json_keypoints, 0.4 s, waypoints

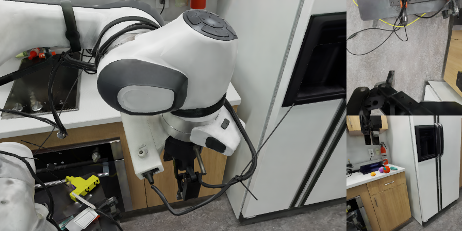R 325 -132 478, -8 10 -99, 14 99 9, 88. Camera 174 -439 960, 32 67 -67, 90 -43 0
{"arm": {"points": [334.9, -144.2, 596.9, 317.7, -184.8, 473.0, 333.0, -78.6, 482.9]}}

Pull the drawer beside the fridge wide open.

{"arm": {"points": [413.1, -87.8, 471.6, 406.6, -83.3, 340.3, 424.5, 12.2, 387.0]}}
